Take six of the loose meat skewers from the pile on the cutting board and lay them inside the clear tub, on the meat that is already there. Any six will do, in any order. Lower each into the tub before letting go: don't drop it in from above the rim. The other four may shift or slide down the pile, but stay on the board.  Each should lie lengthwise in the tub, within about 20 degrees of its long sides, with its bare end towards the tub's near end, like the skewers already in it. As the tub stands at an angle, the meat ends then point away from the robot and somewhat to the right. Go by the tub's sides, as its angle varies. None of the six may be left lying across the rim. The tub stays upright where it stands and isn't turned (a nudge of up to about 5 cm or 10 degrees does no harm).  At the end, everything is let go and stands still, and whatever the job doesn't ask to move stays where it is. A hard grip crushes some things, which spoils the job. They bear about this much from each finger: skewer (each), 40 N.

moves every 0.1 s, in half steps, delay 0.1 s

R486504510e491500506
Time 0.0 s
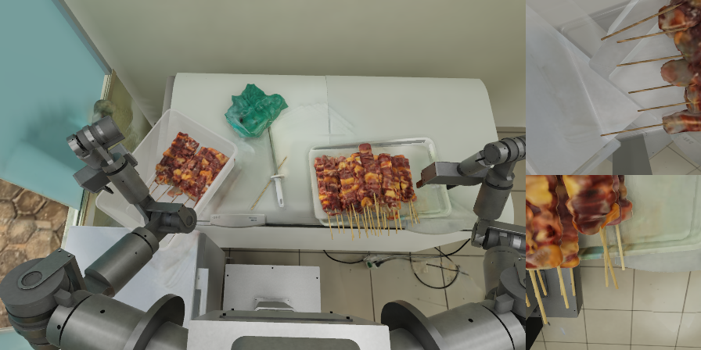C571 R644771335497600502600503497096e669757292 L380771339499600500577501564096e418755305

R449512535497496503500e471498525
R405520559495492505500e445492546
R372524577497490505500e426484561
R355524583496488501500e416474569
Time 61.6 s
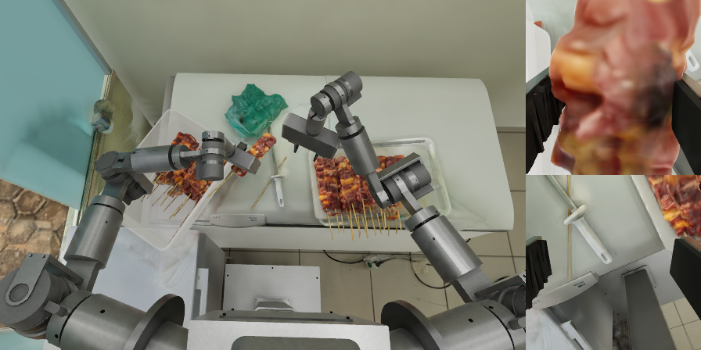C571 R533749355500600500589500455061e583721315 L472767355520597513586489450048e384721332

L335496508503502495500e338516466
L346492501506502499500e355508458
L365490493506502501500e374502456
L391490489504502501500e400498458
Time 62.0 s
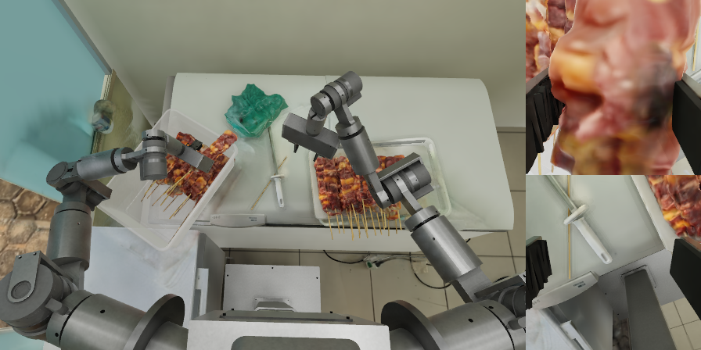C571 R533749355500600500589500455061e583721315 L440765355523596516584489448048e354724326

L421492488504502501500e426496464
L453496493e458498477
L483498498e486500491
hold
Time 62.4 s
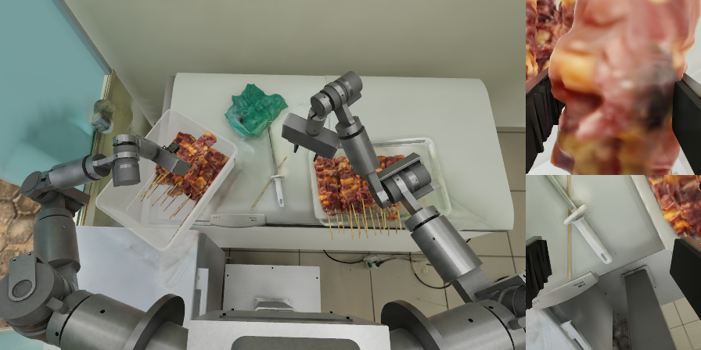C571 R533749355500600500589500455061e583721315 L429764353522596518584490447048e342723320

hold
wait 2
L506516501500500498500e497508495
L517558502498498492500e489524480
L524606498497498488500e481542463
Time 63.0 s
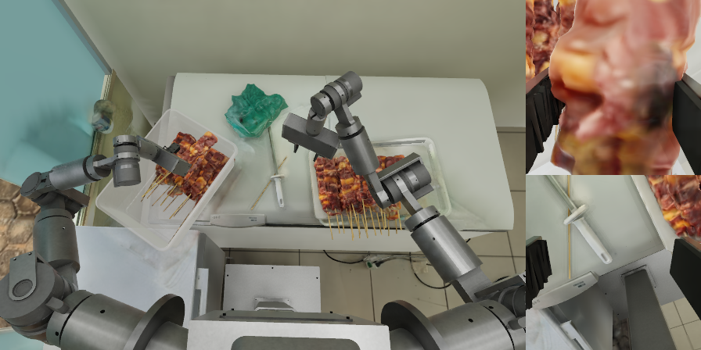C571 R533749355500600500589500455061e583721315 L431769354526595518584487447048e340726317

L522636489497498488500e479550454
L513640478498500492500e478546452
L506622472499502494500e479536456
L501578477e485522471
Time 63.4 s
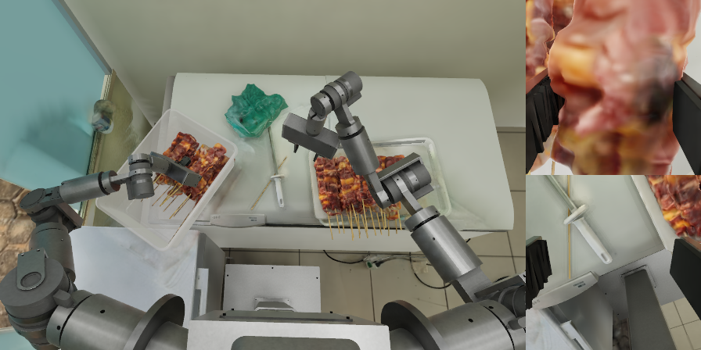C571 R533749355500600500589500455061e583721315 L435797351533593517583480447048e337734310

L497530488e493508487
L499506496
hold
hold
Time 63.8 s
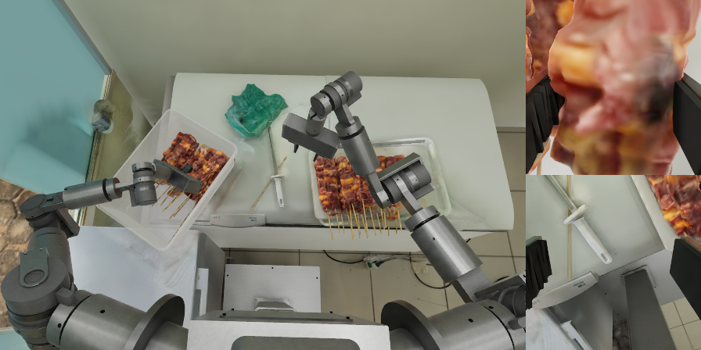C571 R533750355500600500589500455061e586723316 L435801349533593517583480447049e335736307

hold
R512508509500498502500e514508505
R544532531503490503500e549528515
R586564550505480503500e594552523
R623592553506472501500e635570522
R651612540506464499500e665580512
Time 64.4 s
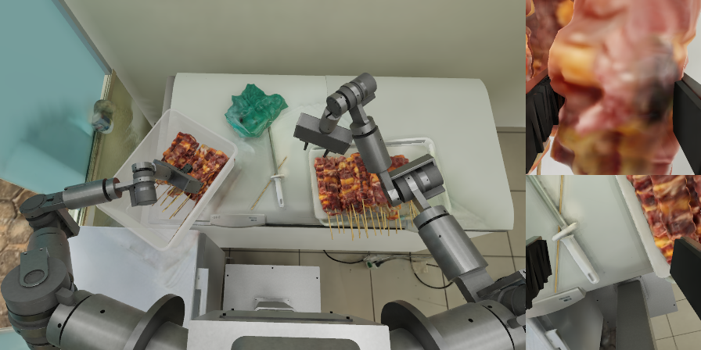C571 R550762364497600503595504469061e603731318 L435801349533593517583480447049e335736307

R664622515501460496500e677576493
R666620490499460494500e677566477
R649606469494464493500e661548466
R620584459492472494500e628532466
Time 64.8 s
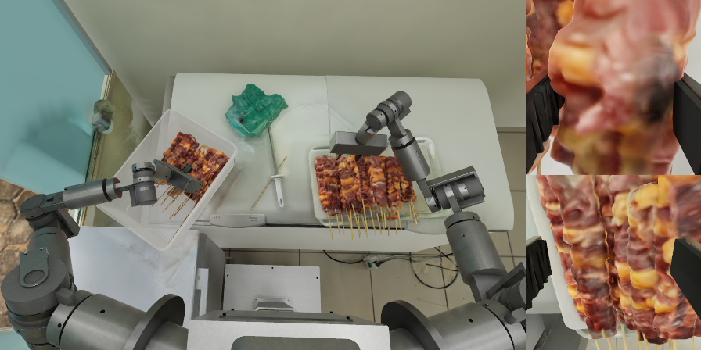C571 R583787363498600502600502501062e635744316 L435801349533593517583480447049e335736307

R573550470495484497500e577516476
R530520487498494499500e530506489
R506502499
hold
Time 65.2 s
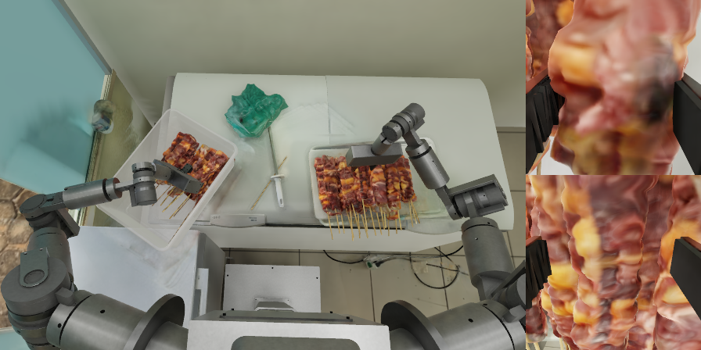C571 R592793359500600500600501508062e649748312 L435801349533593517583480447049e335736307

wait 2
R500512500 L500504500
R498524499 L500506500
R498528499 L500508500501500498500
R500528498 L500508500
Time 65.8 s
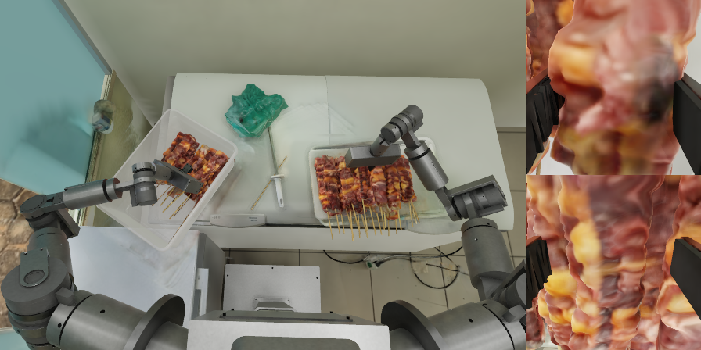C571 R591797359500600500600500508062e649749311 L435802349534592517583479447049e335737306

R500528498e490520484 L498510500
R500524500e488520484 L500508500e505518488
R500514498 L500508500e507522486
R500508500 L501512498
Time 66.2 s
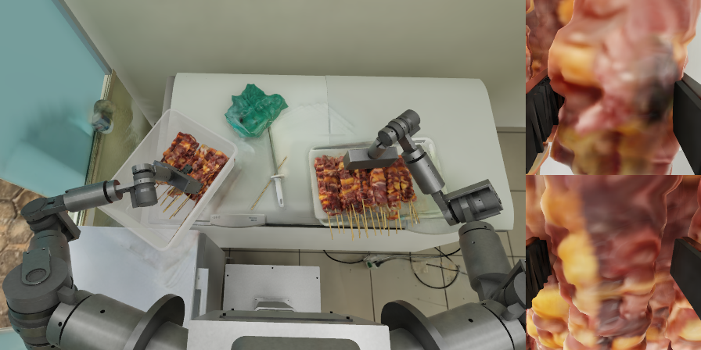C571 R591802359500600500600500508062e648752309 L435804349534592517583479448049e335739305

R500504500500498500495 L500508498500500500515
R500500500500498500495 L500502500500500500515
R500498500500500500490 L500500500500500500505
R500500500500500500490
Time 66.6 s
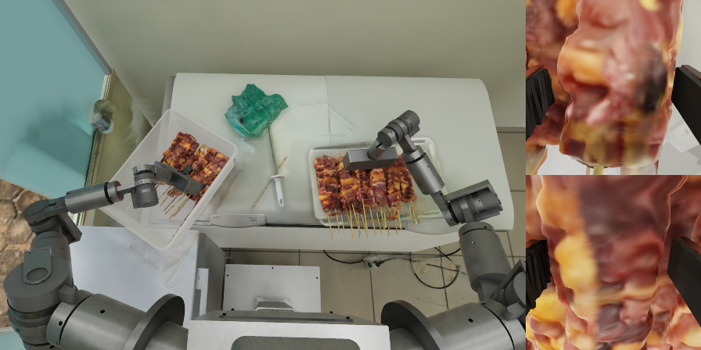C571 R591802359500600500600500509053e648752309 L435805349534592517583479448063e336740304

R500500500500500500490
R500500500500500500490
R500500500500500500490
R500500500500500500490
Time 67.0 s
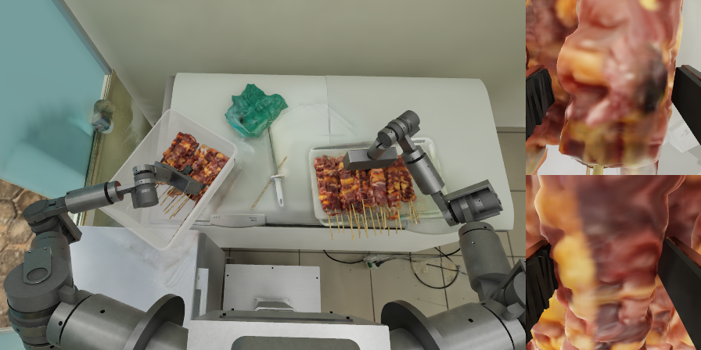C571 R591802359500600500600500509048e647752309 L435805349534592517583479448063e336740305

R500468500500500500490 L506464507498502500500
R500436500500500500495 L510428514
R480428501502500500495e465484518 L499416523504500507500e526488531
R461430499502500500495e447484521 L487414524506500515500e533486535
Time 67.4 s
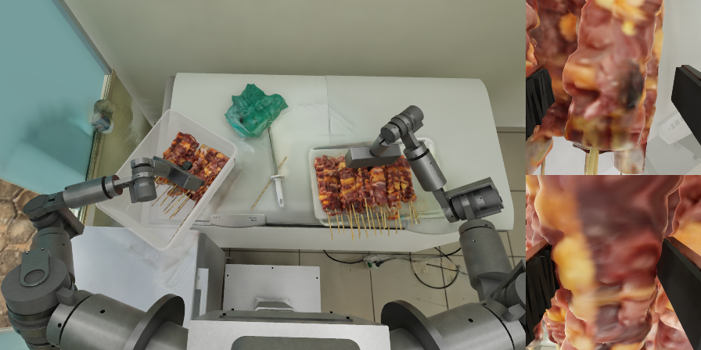C571 R590792359501600500600499509047e644749312 L434793352530594517583482447063e339736309

R433428495500500502505 L489414521506500515500
R419428496 L489416525508500515500
R413426496 L487416524508502517506
R412426494 L487414524508502517506
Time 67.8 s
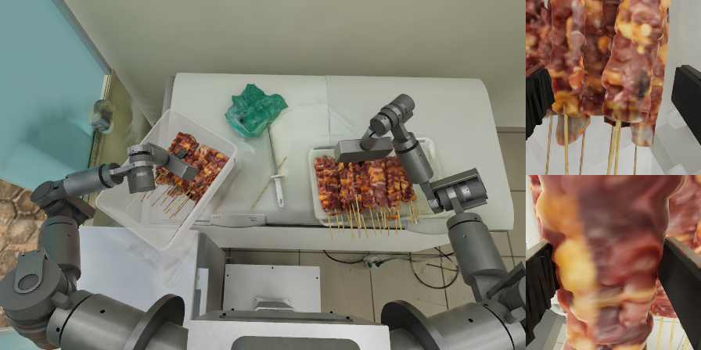C571 R574776358500600500600500509047e630743317 L431775356518596521584496446068e345732317

R450458497e440482506 L495450515506500509500e526486523
R488492501e476504495 L503488505e511508502
R497502497
hold
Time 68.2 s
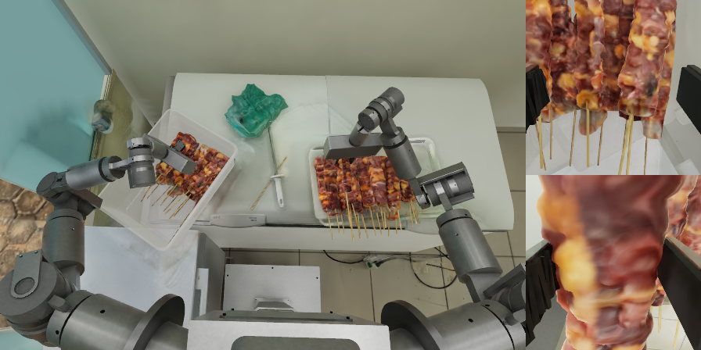C571 R568771357500600500600500509047e622740319 L430769358515596523584500446069e350729322

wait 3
L508502500e507502503
L538504503498498499500e532502513
L576506507495498497500e566502526
L611508507493498497500e596502533
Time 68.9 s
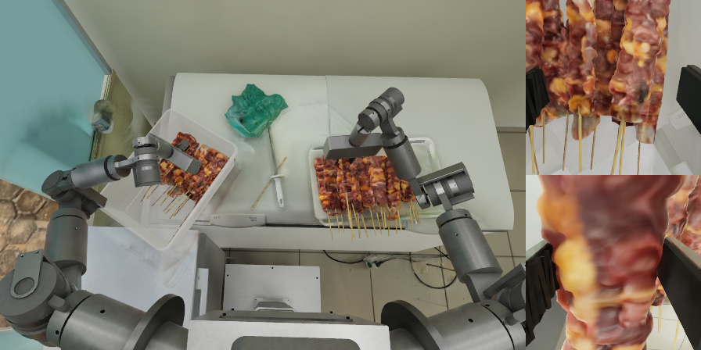C571 R568771357500600500600500509047e622740319 L439770359515596522585499447069e359729324

L640506500493496497500e626498536
L660502491495496497500e645490530
L672498480496496499500e659482520
L679490468e671474509
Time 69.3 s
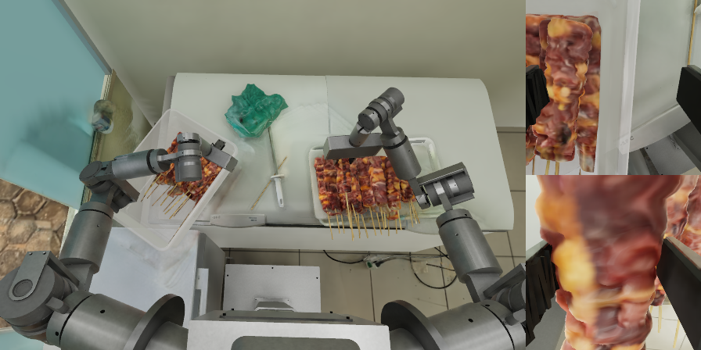C571 R568771357500600500600500509047e622740319 L472771358516597518587495450069e387726330

L675484459500498502500e667466496
L663480449503496503500e660460481
L649476444505496503500e647458470
L627476446507496503500e625460464
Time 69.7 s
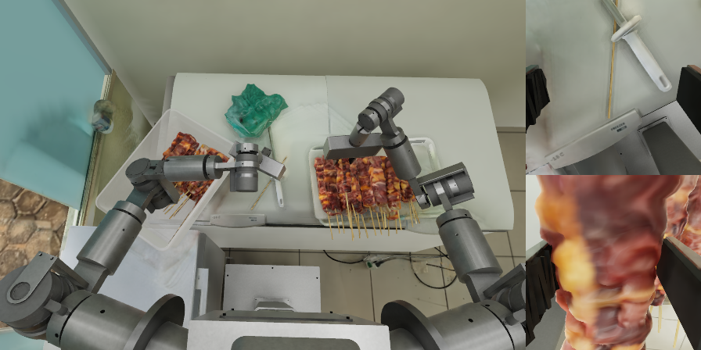C571 R568771357500600500600500509047e622740319 L507767347513597520588498453069e420719327

L601476450506498501500e600466462
L573480460504498501500e573474469
L542488476e542484480
L514494490e515494492
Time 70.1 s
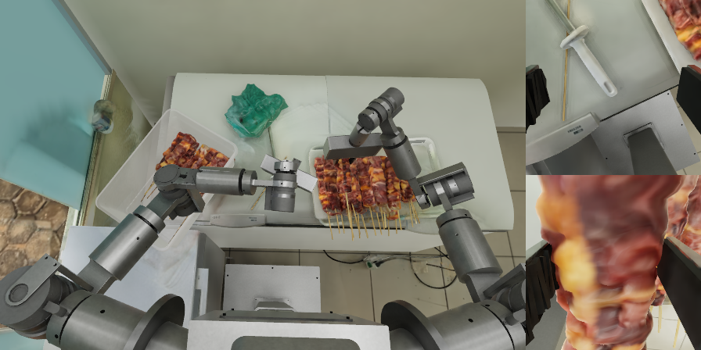C571 R568771357500600500600500509047e622740319 L523763340512597523589500454069e437714321

hold
hold
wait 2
R488500503500504500500e490496500
R462498505500516500500e465492500
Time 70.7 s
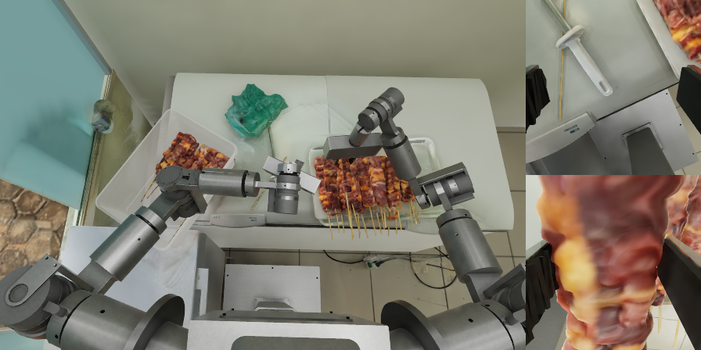C571 R567771357500600500600500507047e619739319 L524763339512596524589500454069e439713321

R429498504499530502500e438486498
R403498500499540502500e418482493
R391498493500544500500e409478487
R390498487500544500500e408474483
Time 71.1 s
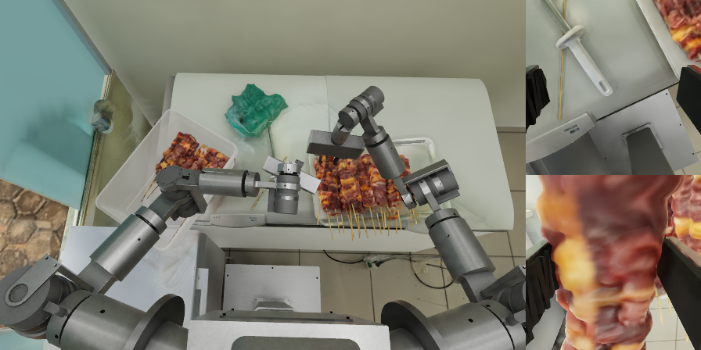C571 R549771358499600500597501477047e605736318 L524763339512596524589500454069e439713321

R403498482500540500500e417476480
R426498481500530498500e436480480
R456498486500516498500e460486487
R482498494e486496495
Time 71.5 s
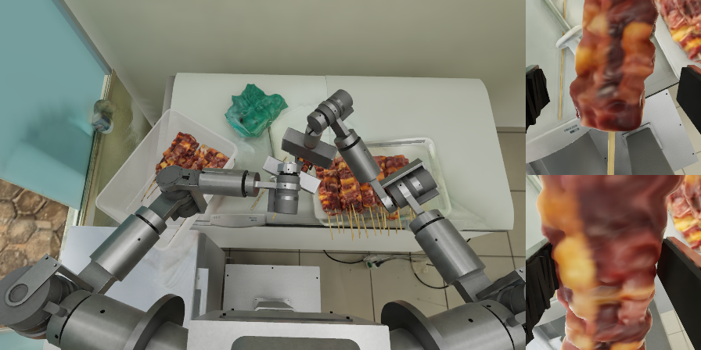C571 R533771354500600500589500455047e591732314 L524763339512596524589500454069e439713321

R496500499
hold
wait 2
R502488500 L500512500
R501476498 L500524500
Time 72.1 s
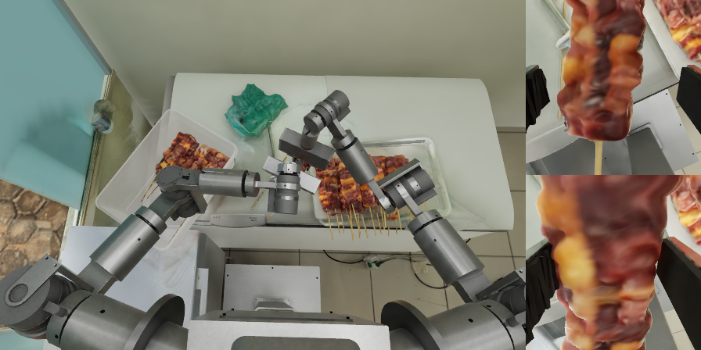C571 R532770354500600500589500455047e590731314 L524764339512596524589500454069e439714320

R500482500 L500518500
R500492500 L500508500502500500495
Re487508487 L500504500502500500495
Re487508487 L500504500500500500490e497490505
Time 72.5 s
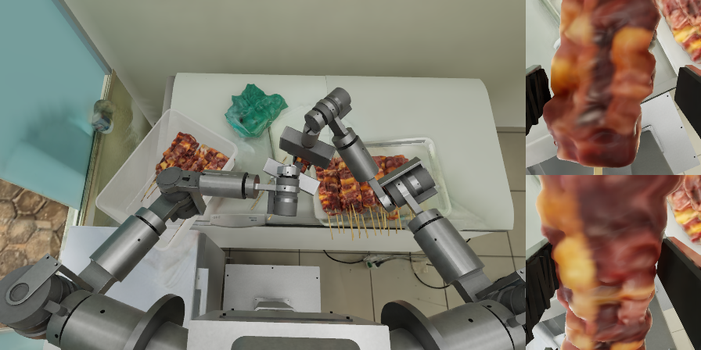C571 R533767355500600500589500455047e589730314 L524766339512596524589500454066e438715320

L500502500500500500490e497490507
L499498502500500500490
L500500500500500500490
L500500500500500500490
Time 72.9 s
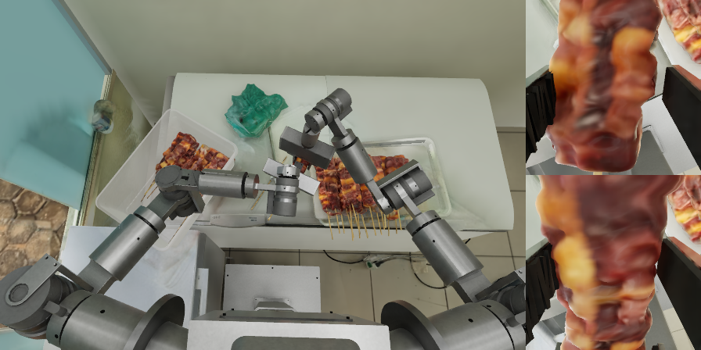C571 R532767354500600500589500455047e588730313 L524767339512596525589500454050e438714321

L500500500500500500490
R500488500500500500518 L500488500500500500490
R500476500500500500518 L500476500500500500490
R500450502500500500505 L502466500500500500490
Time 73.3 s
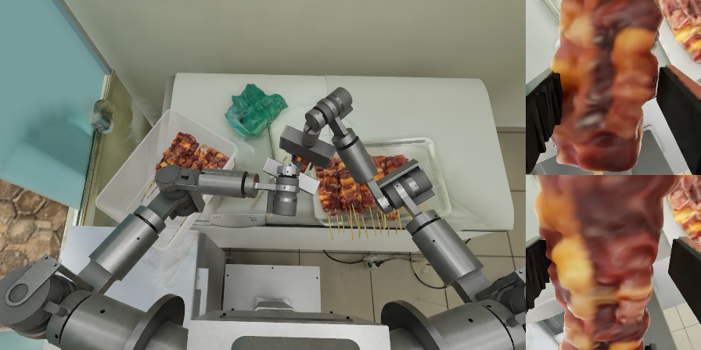C571 R533765354500600500589500455065e587728314 L524764339512596524589501454046e438712321

R501428504 L502460500500500500495
R502422510e477456507 L500458500500500500495
R505420511e449462483 L500456500500500500495e501460512
R499454504 L502474501500500500505e500472508
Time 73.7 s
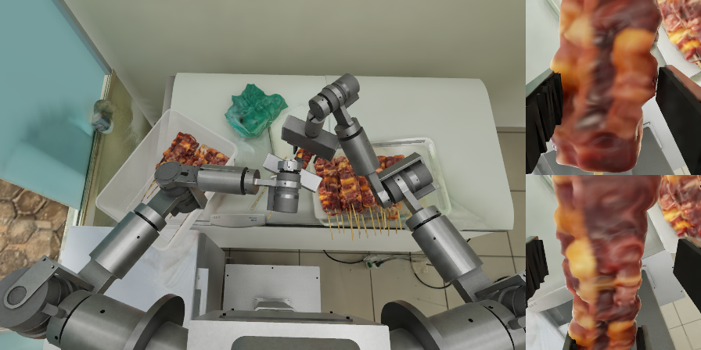C571 R534748356501600500589499455065e583721315 L524755338512596524589500454047e439708322

R493490496 L501492504
hold
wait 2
L491502506e491504506
L471508523500502498500e467510518
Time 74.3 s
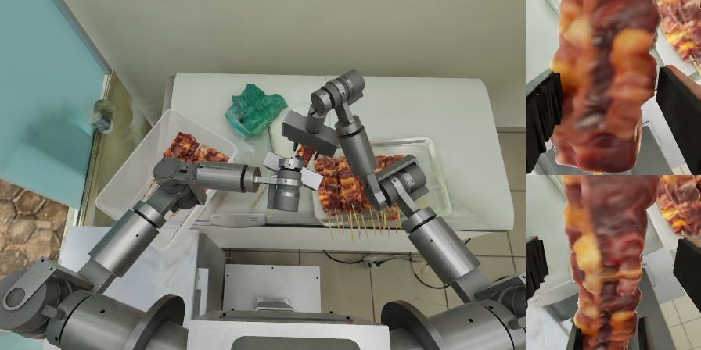C571 R533747356500600500589500455065e580719314 L523755339512596524589501454047e436706324

L440518543498502499500e436520532
L407528561496502499500e407528540
L380532567e377534543
L356534569496502499500e355536538
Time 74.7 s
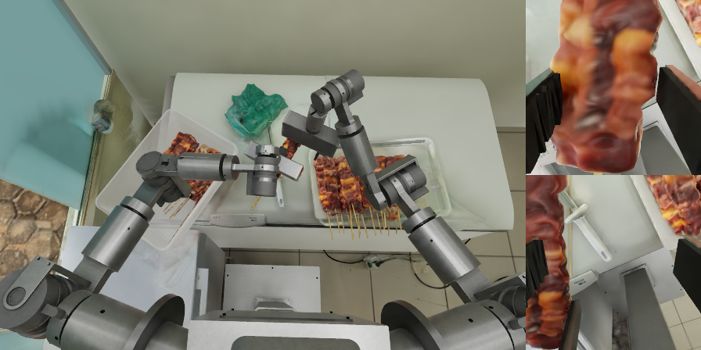C571 R533747356500600500589500455065e580719314 L505760351513597522588499452047e417711331

L340534564496504499500e338536526
L322532554500502498500e320534513
L316528539501502498500e316528494
L313524527e320520477
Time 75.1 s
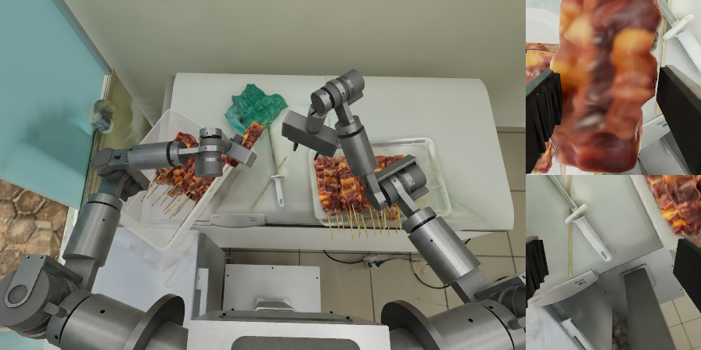C571 R533747356500600500589500455065e580719314 L468766362516597520586497449047e382718333

L318518512502502501500e329512462
L335512496e347506452
L355506487503502503500e369500449
L383504484503502503500e396496451
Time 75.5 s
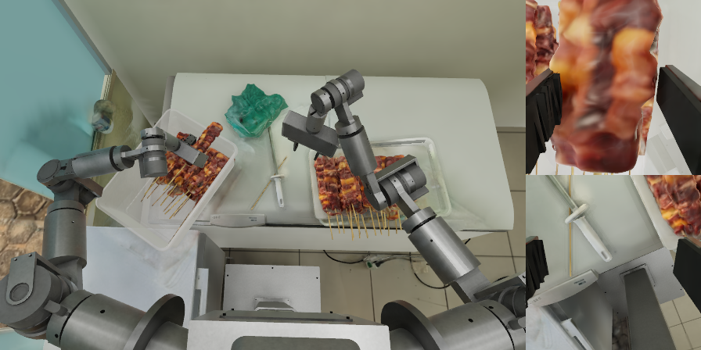C571 R533747356500600500589500455065e580719314 L432769362515596522585499447047e350720326

L414502483503502503500e422496459
L452500489e457496475
L483500496e483498490
hold
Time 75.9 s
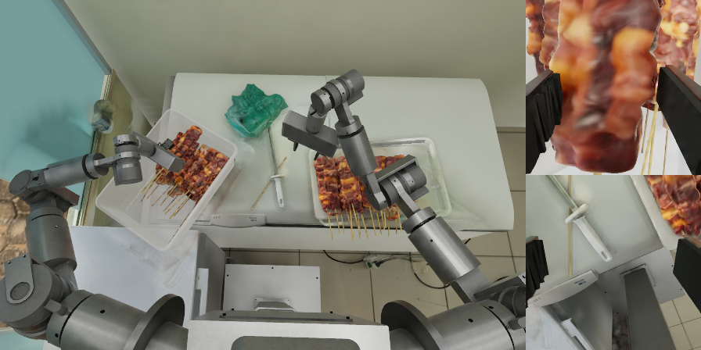C571 R533747356500600500589500455065e580719314 L420769360514596523584501446047e337719319

hold
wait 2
L503520503500498498500e497510495
L507574511501496496500e493532479
L502628510505496497500e489554462
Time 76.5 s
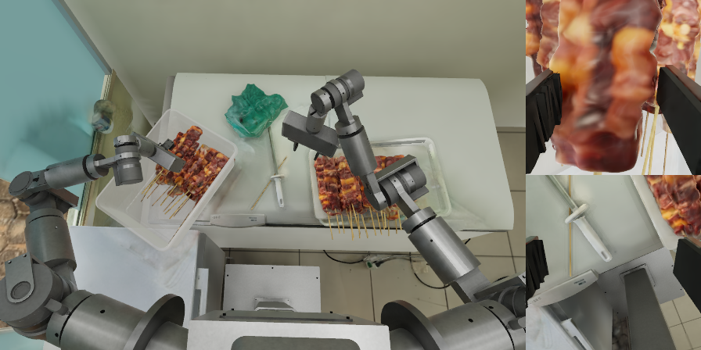C571 R533747356500600500589500455065e580719314 L422776362516596524585499447047e336723316

L495656497506500499500e485560452
L490646484502502500500e485552454
L487598480500504502500e490534467
L495538489e497514486
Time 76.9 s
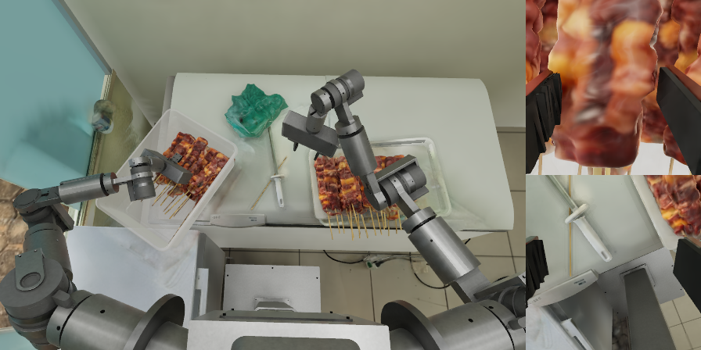C571 R533747356500600500589500455065e580719314 L421804360517595527584500446047e334732309

L499508496
hold
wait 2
R506502509502500501500e509504504
R525508527505498503500e528510514
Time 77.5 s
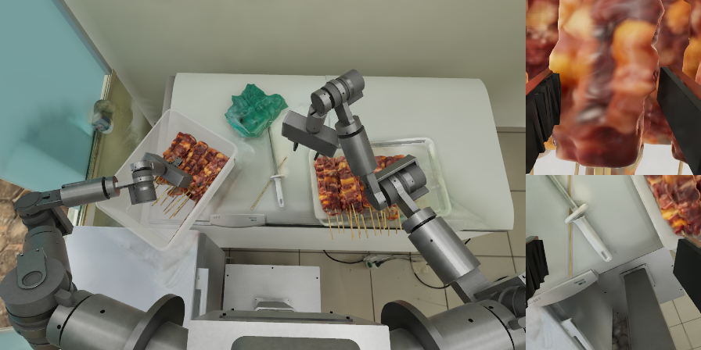C571 R534747356499600500589501455065e583720315 L420805360517595527584500446048e333733308

R551516550509494502500e555518526
R578524568513492501500e582524536
R603534579515490501500e610532540
R624544580514486499500e632534537
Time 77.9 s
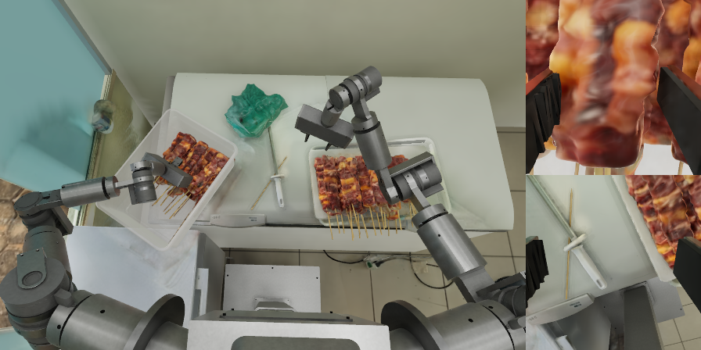C571 R549752370497600509592506462065e599725320 L420805360517595527584500446048e333733308

R642552571514482497500e650536528
R657560556511480493500e666534514
R668568534506478490500e677530502
R673576509502476489500e681524484
